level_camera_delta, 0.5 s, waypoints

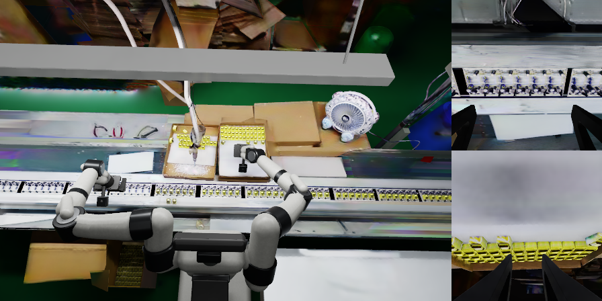R 116 1228 685, 1 82 58, -100 -2 4, 28. L -497 1169 430, -1 100 0, -100 -1 2, 89. Camera 1288, 2 88 48, 100 -2 0

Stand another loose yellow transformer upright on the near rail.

R538519568504500499501 L500500500500500500500
